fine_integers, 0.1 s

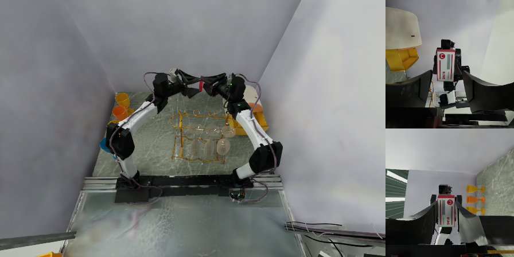R 424 -92 416, 80 59 -2, 5 -11 -99, 37. L 398 -62 416, 45 -89 7, -1 7 100, 69. Camera -193 1 961, 52 -4 -85, -2 -100 4
42384,-9177,41576,-15197,6586,-8130,3707,39850,-6158,41631,14687,3706,3577,6904

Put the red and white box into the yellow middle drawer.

42212,-11334,41620,-15052,6979,-8439,0,39818,-4128,41383,14716,4033,3892,6976
